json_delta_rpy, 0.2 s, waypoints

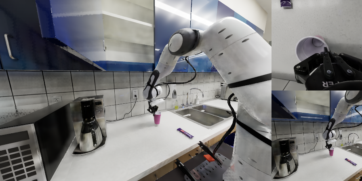R 588 -10 129, -1 -17 -98, 0 98 -17, 3. Camera -48 442 497, 92 -37 -13, -38 -93 -4

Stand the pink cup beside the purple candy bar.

{"arm": {"position": {"x": -96.5, "y": 22.3, "z": 6.8}, "rotation": {"roll": 1.0, "pitch": -0.3, "yaw": -14.4}, "grip": 0.00}}
